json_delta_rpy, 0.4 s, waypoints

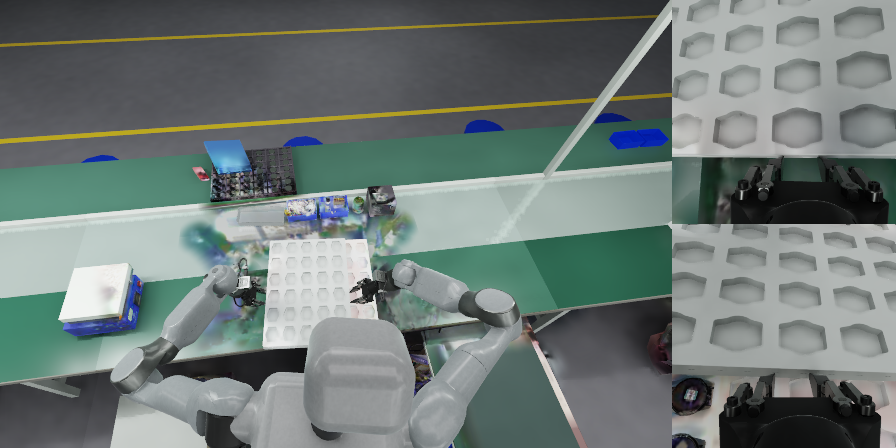R 492 -68 101, 2 58 -82, 99 10 9, 41. L 463 281 100, 20 -37 -91, -98 -12 -16, 40. Camera -83 1 1450, 57 1 -82, 5 -100 3

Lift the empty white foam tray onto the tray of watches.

{"right": {"position": {"x": 29.9, "y": -84.3, "z": -3.2}, "rotation": {"roll": 0.5, "pitch": 0.0, "yaw": -0.3}}, "left": {"position": {"x": 27.6, "y": -96.5, "z": -3.6}, "rotation": {"roll": -1.0, "pitch": -0.1, "yaw": -0.3}, "grip": 0.46}}
